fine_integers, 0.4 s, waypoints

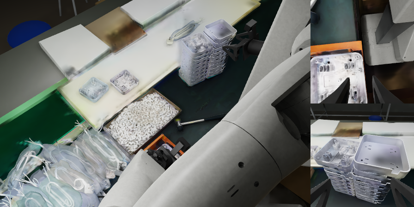R 361 -241 240, 94 1 -35, 1 -100 0, 89. L 213 241 55, -6 -54 -84, -99 11 0, 33. Camera -11 562 980, 41 -40 -82, -70 -71 0
36114,-24134,23976,-25742,-147,-17855,8889,21344,24131,5537,17790,-19795,5286,3269

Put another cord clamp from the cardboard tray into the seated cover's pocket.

36183,-23923,24097,-25742,-147,-17855,8889,30354,21557,6566,13700,-24513,3604,3336
